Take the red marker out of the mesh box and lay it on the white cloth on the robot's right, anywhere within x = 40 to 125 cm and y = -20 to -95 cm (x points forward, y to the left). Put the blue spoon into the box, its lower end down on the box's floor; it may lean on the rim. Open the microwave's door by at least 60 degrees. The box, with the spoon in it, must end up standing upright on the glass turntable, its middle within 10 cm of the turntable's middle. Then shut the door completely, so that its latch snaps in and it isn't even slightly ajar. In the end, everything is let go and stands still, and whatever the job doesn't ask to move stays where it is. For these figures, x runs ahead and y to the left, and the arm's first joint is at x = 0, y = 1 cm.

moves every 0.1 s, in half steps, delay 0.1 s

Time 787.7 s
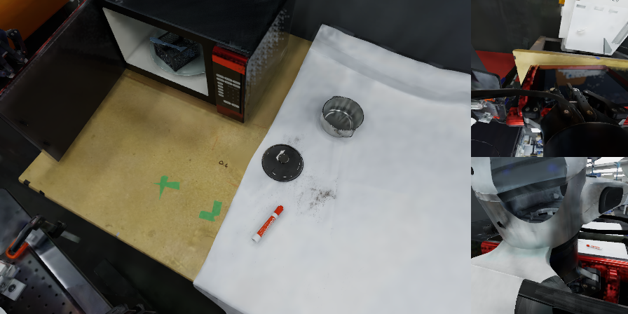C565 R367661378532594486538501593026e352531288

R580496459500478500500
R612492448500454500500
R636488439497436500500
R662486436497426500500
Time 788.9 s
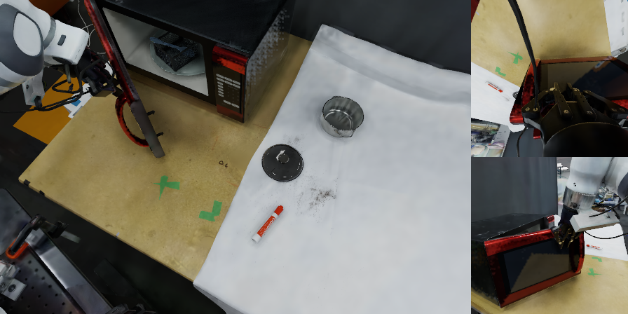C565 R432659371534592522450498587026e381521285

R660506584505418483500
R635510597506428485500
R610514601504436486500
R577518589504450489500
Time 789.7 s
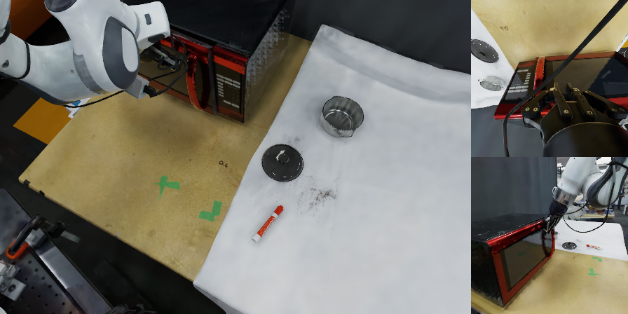C565 R459658389525587543415498553026e411529287

R528510541499480496500
R534506542498484494500
R538504544495488494500
R542500551497492493500
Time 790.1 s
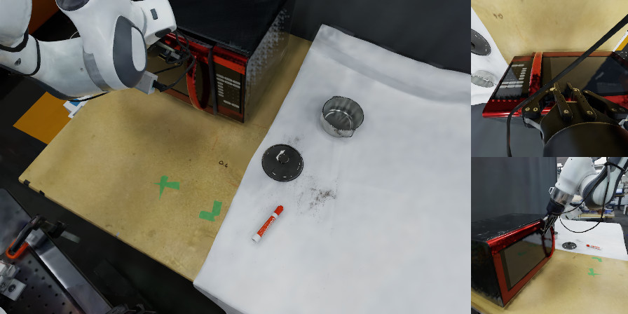C565 R459657392521587545412497547026e416531286

R548496562498494491500
R551492569501494492500
R554488577501494492500
R553488575504496492500
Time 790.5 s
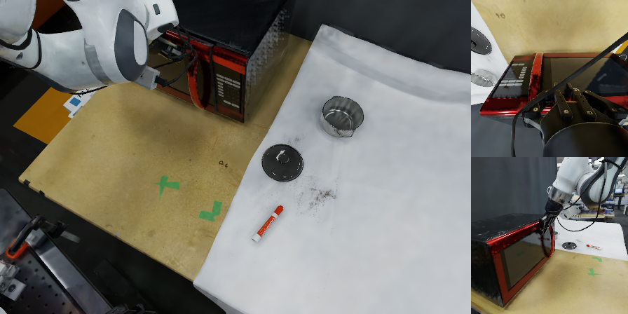C565 R460656395521588543411498546026e417531285

R500500500500500500500
hold
R495504491
R495504491
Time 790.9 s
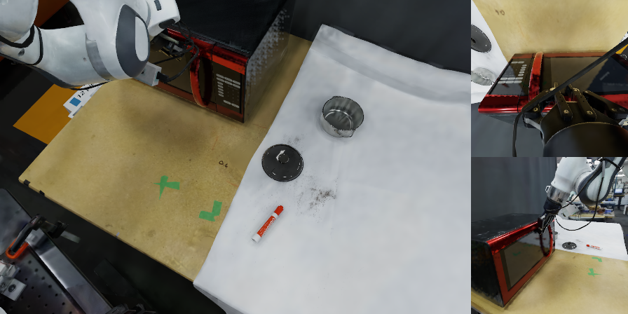C565 R460656395521588543411498546026e418531285

R497504493
R500504490
R493504469
R484502449
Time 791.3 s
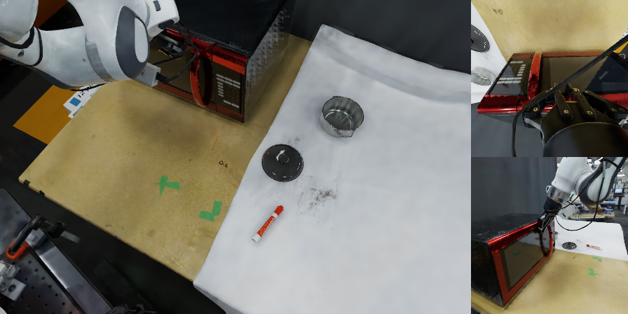C565 R460656395520587545411497546026e417531285

R471498410498498494500
R460494378497498493500
R457492378497498493500
R458488387495500494500
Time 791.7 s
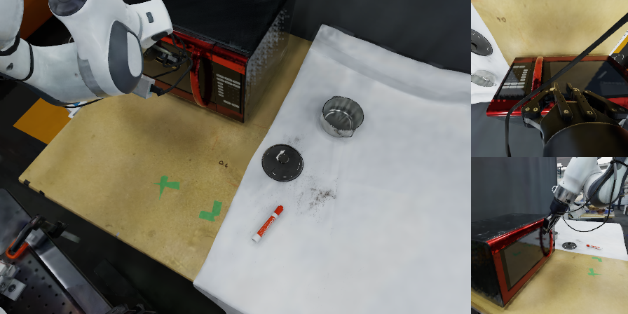C565 R456656385521586546411498545026e413527284

R468486413496500495500
R479488432496500495500
R488492453
R495498468
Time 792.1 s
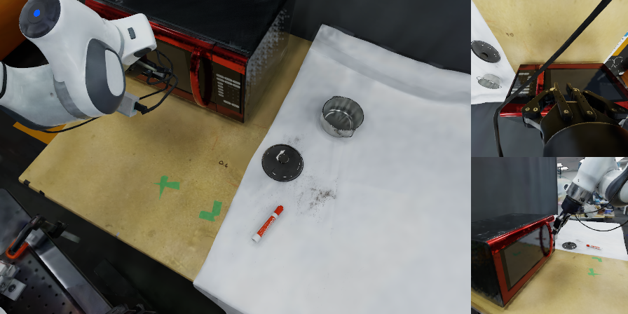C565 R452654376522586546411498545026e407522282

R500500477
R502500483
R503502485
R503500487
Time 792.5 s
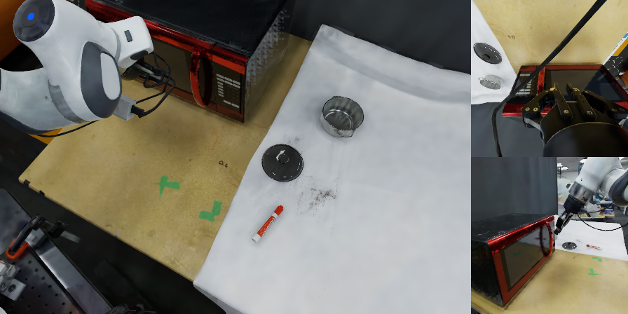C565 R451654374522586546411499546026e405521281

R501500489
R499500493
R499500496
hold
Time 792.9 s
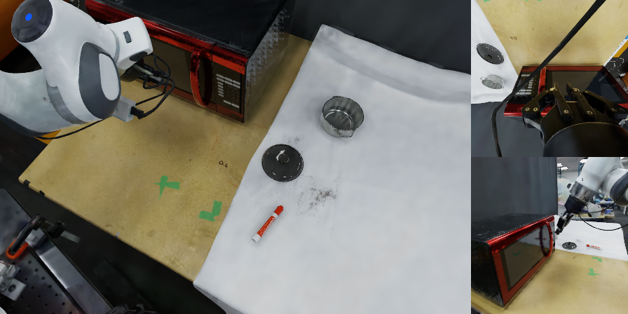C565 R451654373523586545411500545026e405521281

hold
hold
hold
hold
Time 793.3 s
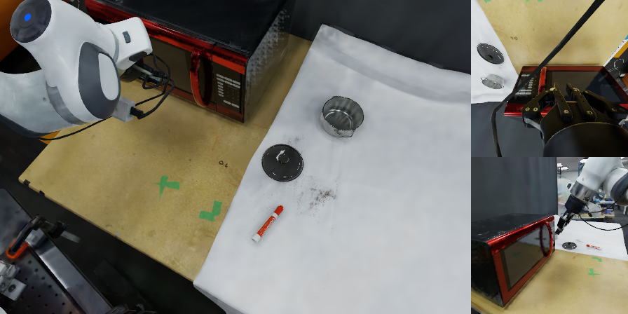C565 R451654373523586545411500545026e404520281

hold
hold
hold
hold
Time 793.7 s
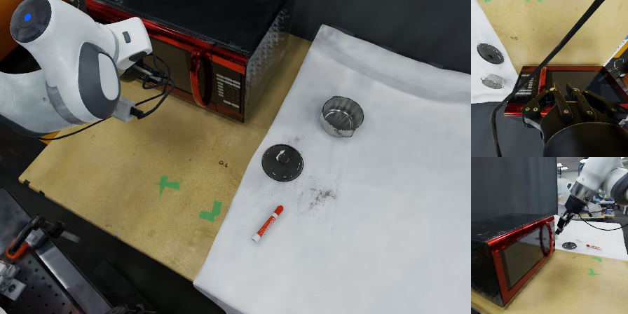C565 R451654373523586545411500545026e404520281

hold
hold
hold
hold
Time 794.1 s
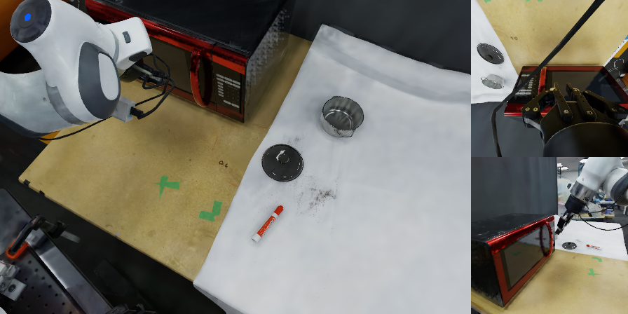C565 R451654373523586545411500545026e404520281

hold
hold
hold
hold
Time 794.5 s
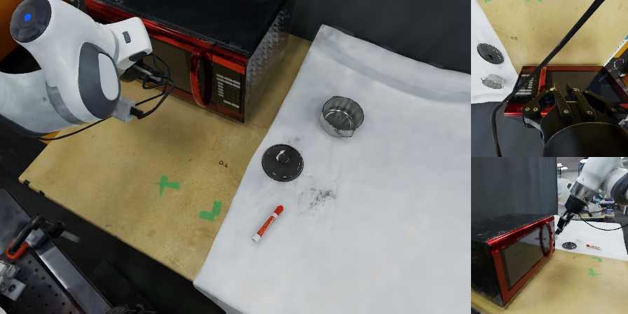C565 R451654373523586545411500545026e404520281

done
